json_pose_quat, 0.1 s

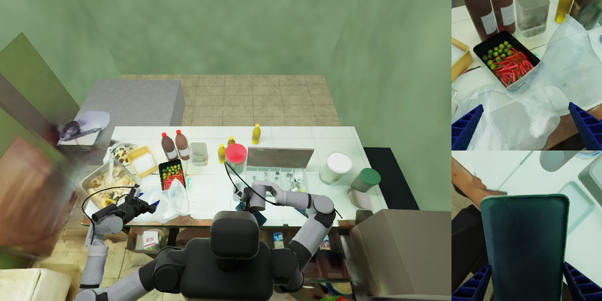R 303 -113 144, 11 12 -99, 73 -68 0, 81. L 336 413 250, 74 -32 -59, -38 -92 3, 103. Camera -116 -18 1337, 57 3 -82, 3 -100 -2
{"right": {"position": [0.303, -0.113, 0.144], "rotation": [0.033, -0.915, -0.396, -0.073], "gripper": 0.081}, "left": {"position": [0.336, 0.413, 0.250], "rotation": [0.100, 0.876, -0.167, 0.441], "gripper": 0.103}}

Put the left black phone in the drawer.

{"right": {"position": [0.304, -0.116, 0.148], "rotation": [0.034, -0.914, -0.396, -0.076], "gripper": 0.067}}
